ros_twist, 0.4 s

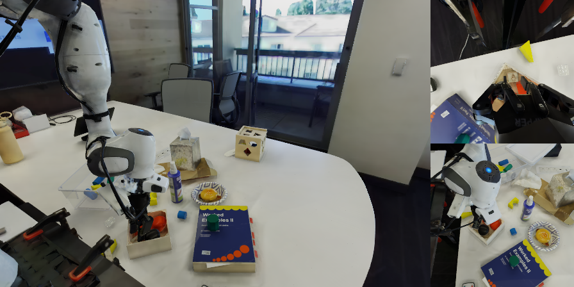R 334 -50 56, -23 3 -97, 23 97 -2, 44. Camera 9 -546 638, 77 46 -44, 51 -86 -2

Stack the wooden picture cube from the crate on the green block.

twist: {linear: {x: -0.004, y: -0.001, z: -0.029}, angular: {x: 0.01, y: -0.01, z: 0.01}}
gripper: {position: 0.044}
